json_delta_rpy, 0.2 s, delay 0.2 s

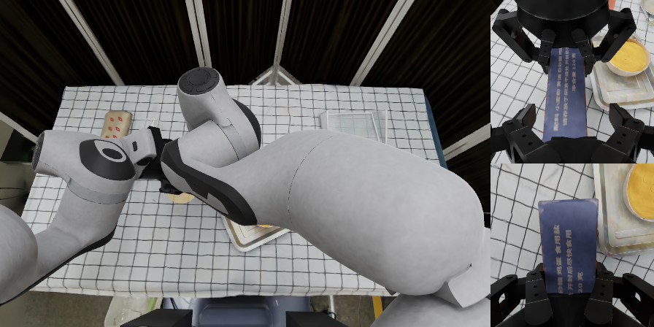R 498 71 150, -3 1 -100, -94 -33 3, 45. L 466 141 173, 21 -60 -77, -94 -34 1, 85. Camera 219 -12 833, 37 0 -93, 2 -100 1

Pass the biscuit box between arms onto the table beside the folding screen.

{"left": {"position": {"x": 0.0, "y": -0.1, "z": 0.6}, "grip": 0.53}}
